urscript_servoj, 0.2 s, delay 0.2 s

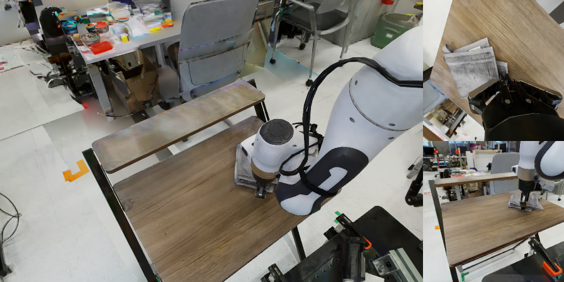R joints 9 36 -8 -125 -34 169 -9, 577 14 23, 18 -17 -97, -69 68 -25, 9. Camera 219 407 775, 59 -35 -73, -50 -86 0
servoj([0.1533, 0.6198, -0.1414, -2.1818, -0.5993, 2.9545, -0.1649])
rq_move(228)

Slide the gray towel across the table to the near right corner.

servoj([0.1841, 0.6350, -0.0517, -2.1040, -0.5240, 2.8325, -0.1401])
rq_move(255)
